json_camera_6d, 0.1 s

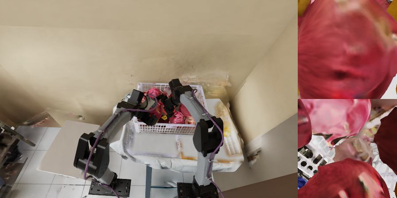R 60 66 870, -60 44 67, 56 83 -4, 92. L 3 96 839, 51 25 82, 67 48 -56, 93. Camera 885, 2 -62 -78
{"right": {"position": [0.060, 0.066, 0.870], "rotation": [0.573, -0.348, 0.742, 0.556, 0.831, -0.040], "gripper": 0.092}, "left": {"position": [0.003, 0.096, 0.839], "rotation": [0.537, -0.840, -0.083, 0.670, 0.483, -0.564], "gripper": 0.093}}

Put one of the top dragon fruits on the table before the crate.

{"right": {"position": [0.037, 0.050, 0.793], "rotation": [0.444, -0.255, 0.859, 0.520, 0.854, -0.015], "gripper": 0.088}, "left": {"position": [0.005, 0.065, 0.778], "rotation": [0.500, -0.814, -0.295, 0.571, 0.566, -0.595], "gripper": 0.087}}
